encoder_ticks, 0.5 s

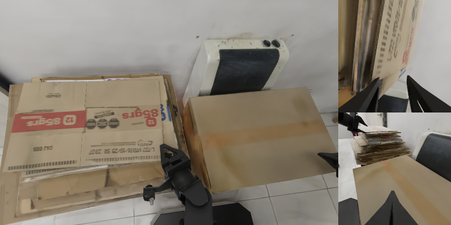R joints -2 41 6 -75 -14 63 -20, 364 -268 154, 46 87 -20, 88 -47 1, 0. L joints -2 -6 -2 113 113 44 36, 419 261 183, 82 33 -46, 43 18 89, 40. Camera 315 322 733, 38 -15 -92, -12 -99 11
2030,2516,2117,1190,1893,2768,1821,0,2022,1983,2024,3335,3335,2554,2453,40

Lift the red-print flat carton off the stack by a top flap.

2030,2516,2117,1190,1893,2768,1821,0,2011,1986,2027,3341,3328,2553,2454,40
